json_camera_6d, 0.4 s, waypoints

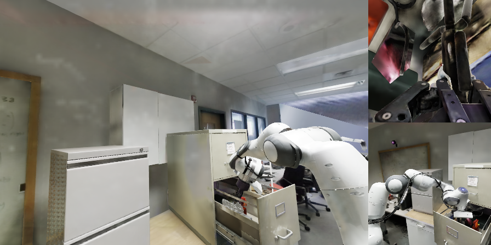R 318 512 931, -35 93 9, -42 -7 -90, 24. Camera 729, -3 -99 10
{"arm": {"position": [0.318, 0.512, 0.931], "rotation": [0.837, 0.355, -0.416, -0.419, -0.072, -0.905], "gripper": 0.024}}

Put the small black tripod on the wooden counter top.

{"arm": {"position": [0.320, 0.489, 0.929], "rotation": [0.847, 0.344, -0.406, -0.413, -0.056, -0.909], "gripper": 0.000}}
